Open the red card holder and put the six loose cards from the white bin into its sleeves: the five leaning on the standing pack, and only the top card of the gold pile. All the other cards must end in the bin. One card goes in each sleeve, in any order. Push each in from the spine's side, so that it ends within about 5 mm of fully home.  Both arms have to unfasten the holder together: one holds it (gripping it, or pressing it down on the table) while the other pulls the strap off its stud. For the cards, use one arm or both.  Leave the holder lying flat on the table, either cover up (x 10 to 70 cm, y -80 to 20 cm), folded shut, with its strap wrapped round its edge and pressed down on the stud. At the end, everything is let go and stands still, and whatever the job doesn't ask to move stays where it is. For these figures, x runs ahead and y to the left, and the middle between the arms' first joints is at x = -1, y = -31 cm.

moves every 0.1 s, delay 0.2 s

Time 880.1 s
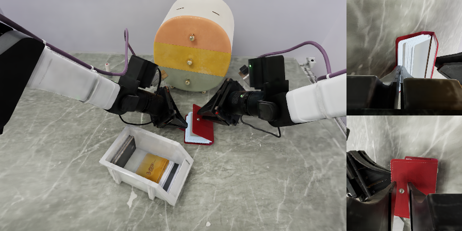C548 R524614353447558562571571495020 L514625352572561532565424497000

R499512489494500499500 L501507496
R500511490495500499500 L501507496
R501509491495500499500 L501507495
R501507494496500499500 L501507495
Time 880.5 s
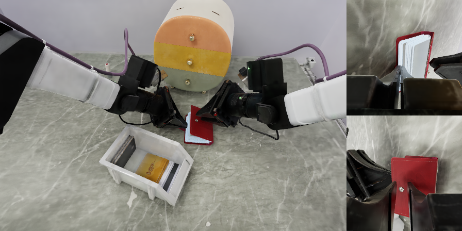C548 R523615352447558561570571494019 L513625352572561531565424497000

R501506495497499499500 L501507495
R501505495497499499500 L502507495
R501504497 L502507495
R502503498 L502507495
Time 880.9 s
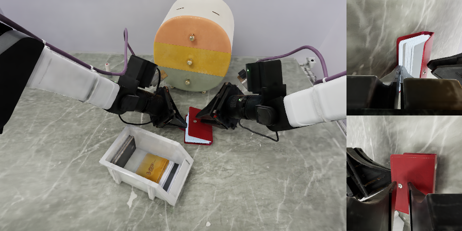C548 R523616351447559561570571493019 L513625352572561531565424497000

R502503498 L502507495
R501503498 L502507495
R501503498 L502507495
R501502499 L502507495
L502507495
L502507495
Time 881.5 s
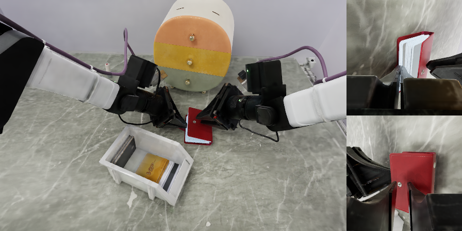C548 R523616351447560560570571492019 L513625352572561531565424497000

L502507495
L502503497
L501499498500500501500
L501495499501500500500
R501499501 L501492500501500499500
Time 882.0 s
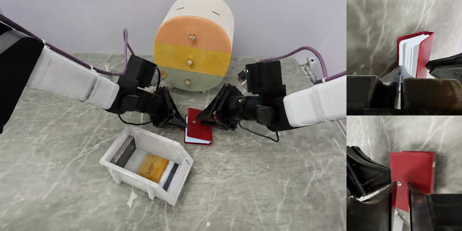C548 R523617350447560559571570492019 L513625352572561531565424497000

R501497503 L493484500501501503514
R500495504 L486477500500503507509
R501498504502501500494 L475473499500504512516
R501503503501501499494 L468470499499505515511
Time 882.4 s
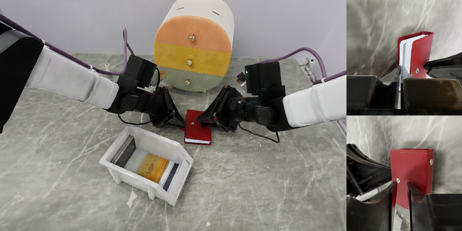C548 R523617350446561558571570491019 L513624352572562531566425497006

R502503503 L470471498499504513509
R502505503500502499495 L465475499498503513516
R503505504500502499495 L463479502499502513513
R504506505 L461481504499501514511
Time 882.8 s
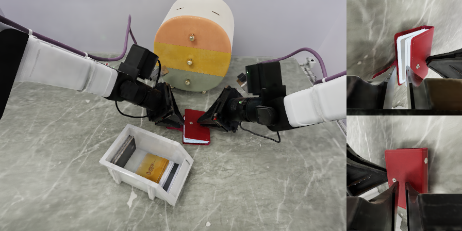C548 R523618349446562557571570491010 L509622350567570525573432493017

R503506504 L464485504499500512500
R505508505500503498495 L467489504499498510500
R506509505499504498495 L472492504500497508500
R505506506500504498500 L478495504501497506500
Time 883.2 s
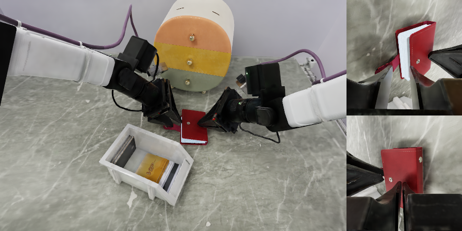C548 R524620349445563555571570490001 L505620350563575521577437491027

R505505506501503498500 L481498504501497506500
R505504506501503498500 L481499504500497505500
R504504507501503498500 L482502504500497505500
R504504507501503498500 L482505504500497505500
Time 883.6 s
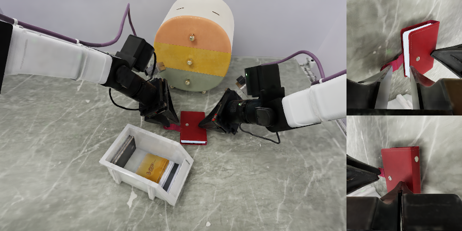C548 R524620348446563555571570490000 L504621350563575521578438490027

R505504507501503498500 L482506504500497505500
R505504507501504498500 L482506504500497505500
R505504507501503498500 L482506504500497505500
R504504506501503498500 L482506503499497506500
R505504506501503498500 L482506503499497506500
R505504507501503498500 L483506503499497505500
R505504507501503498500 L483506503499497505500
R504504507501503498500 L483506503499497505500
R505504506501503499500 L483506503499497505500
R505504507502503499500 L483506503499497505500
R505504507502504498500 L483506504499497505500
R505504506501503498500 L483506503499497505500
R505505505501503498500 L483506503499496505500
R505505505501504498500 L483506504499496505500
R505504506501504498500 L483506504499496505500
R505505506501504498500 L486502503500497504500
R505505506501504498500 L489499503500498503500
R505504506501503498500 L492495502501498502500
R505505506501504498500 L495492502502499501500
R505505506501504498500 L497489502502499500500
R505504506501504498500 L499486502503500498500
R505505506501504498500 L494486502501499499500
R505505506501504498500 L489485502499498500500
R505504506501504498500 L484486502498497501500
R505505506501504498500 L479486501496496501500
R505504506501504498500 L477486501495495502500
